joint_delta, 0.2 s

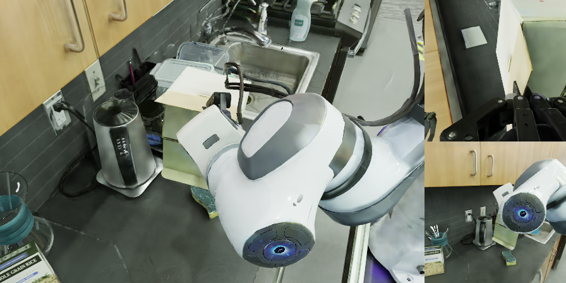R joints 12 -13 32 -149 -68 99 58, 425 69 402, 52 -81 -28, 2 34 -94, 3. Camera 241 528 801, 26 -67 -69, -93 -36 0

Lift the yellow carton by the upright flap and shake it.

R395423375383278549463497
